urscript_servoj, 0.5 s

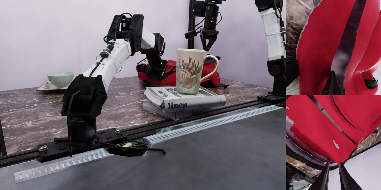R joints 12 106 103 -80 1 -51, 368 -346 178, 12 1 -99, 86 -50 10, 25. L joints -51 154 135 -26 0 -79, 436 -122 37, 45 -54 -71, 31 -65 69, 0. Camera -552 563 269, 83 -49 -25, -51 -86 -1
servoj([0.2100, 1.8434, 1.8026, -1.3958, 0.0245, -0.8948]) # right
rq_move(187) # right
servoj([-0.8845, 2.6864, 2.3531, -0.4552, -0.0073, -1.3875]) # left
rq_move(255) # left

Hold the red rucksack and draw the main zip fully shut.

servoj([0.2100, 1.8442, 1.8026, -1.3958, 0.0245, -0.8948]) # right
rq_move(184) # right
servoj([-0.8987, 2.7776, 2.4972, -0.5004, -0.0132, -1.3904]) # left
